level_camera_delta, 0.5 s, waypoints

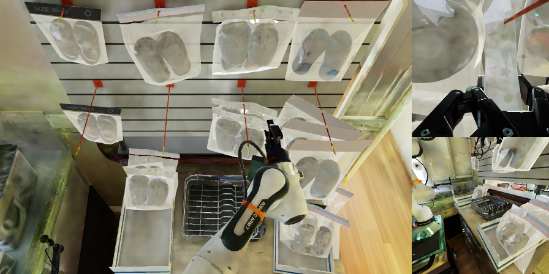R 224 850 671, -12 0 99, 2 -100 0, 46. Camera 1504, 0 80 59, 100 0 0

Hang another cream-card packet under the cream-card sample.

R503496501500500498466
